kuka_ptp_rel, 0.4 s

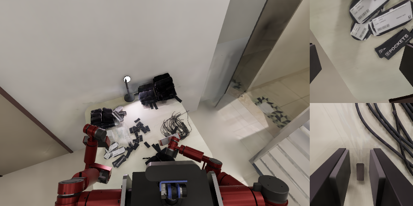R joints 143 -117 18 35 24 -61 -133, 489 -32 25, 43 16 -89, 35 -94 0, 19. L joints -114 -89 107 -117 -11 139 -22, 374 434 163, 0 0 -100, -3 -100 0, 78. Camera -85 39 1232, 62 1 -78, -2 -100 -3

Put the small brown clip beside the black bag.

R: PTP_REL {A1 -0.23, A2 -0.19, A3 -0.24, A4 -0.86, A5 0.01, A6 0.78, A7 -0.05}
R: GRIP(18.3)
L: GRIP(76.8)
